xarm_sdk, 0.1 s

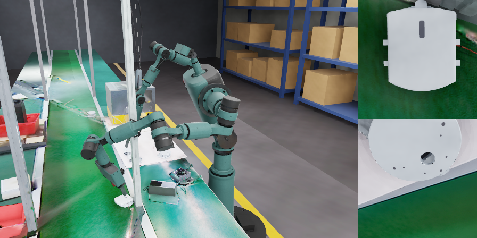R 589 -155 88, 30 -7 -95, 24 97 0, 86. L 633 346 89, -30 -18 -94, -51 86 0, 86. Base. Head 6 63. Camera 554 1583 860, -14 -93 -34, -99 15 0
right.set_servo_cartesian([588.8, -155.0, 88.3, 179.9, 17.8, 166.1])
right.set_gripper_position(846)
left.set_servo_cartesian([632.8, 345.8, 89.4, -179.9, -20.6, -149.6])
left.set_gripper_position(845)
base.move(0.0, 0.0, 0.0)
head.move(5.7, 62.9)

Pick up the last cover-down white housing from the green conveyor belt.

right.set_servo_cartesian([588.7, -155.0, 88.5, 179.8, 17.9, 166.1])
right.set_gripper_position(850)
left.set_servo_cartesian([633.7, 346.5, 77.5, -179.5, -20.7, -149.4])
left.set_gripper_position(850)
head.move(5.6, 63.0)
